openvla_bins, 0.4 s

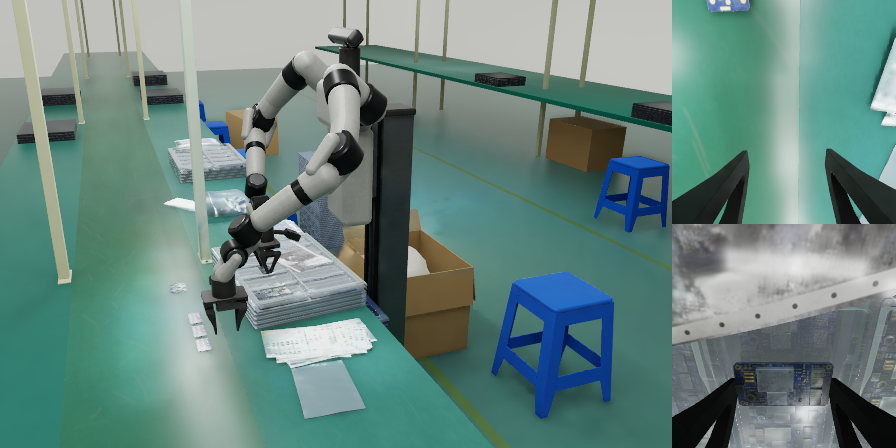R -213 130 1890, 0 94 35, 42 32 -85, 59. L -263 249 1495, 0 94 33, 94 -11 31, 49. Base. Camera 853, 0 -94 -34

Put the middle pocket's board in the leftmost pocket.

123 124 124 128 128 127 154 128 128 128 128 128 128 141 128 128 128
